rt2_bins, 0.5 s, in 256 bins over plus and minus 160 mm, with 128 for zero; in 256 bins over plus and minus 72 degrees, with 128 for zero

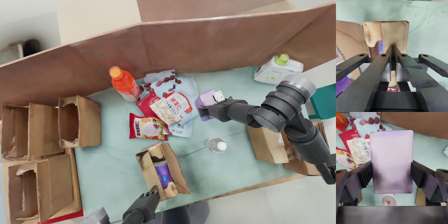R 582 -282 220, 26 2 -97, 8 -100 0, 59. L 322 15 164, 2 -21 -98, -9 97 -21, 0. Camera 526 -94 868, 11 -4 -99, -27 -96 0

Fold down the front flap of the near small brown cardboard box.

0 125 144 129 128 127 137 78 129 120 134 128 128 128 255
